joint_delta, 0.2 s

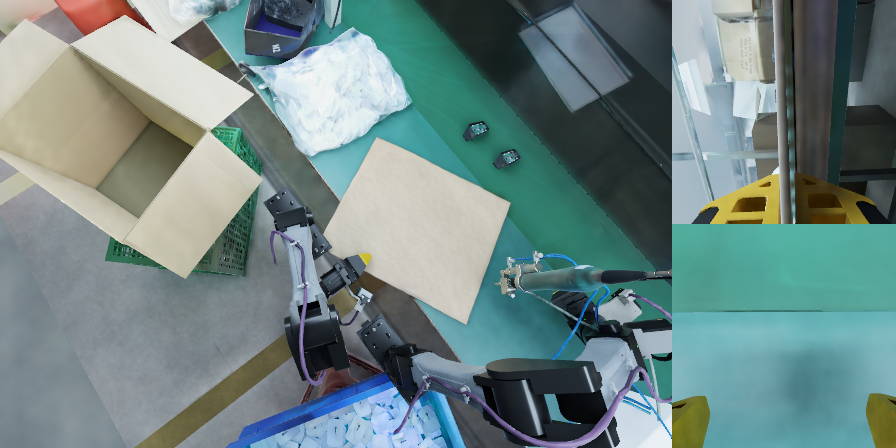R joints -26 109 73 -27 -12 -22, 416 -368 68, 48 1 -88, 0 -100 -1, 74. L joints -111 149 49 -77 -71 -86, 97 29 5, 100 -4 -2, -2 0 -100, 2. Camera -19 10 857, 12 16 -98, 80 -59 0

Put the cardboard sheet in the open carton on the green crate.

R500500500500500500499 L552502457547395499498
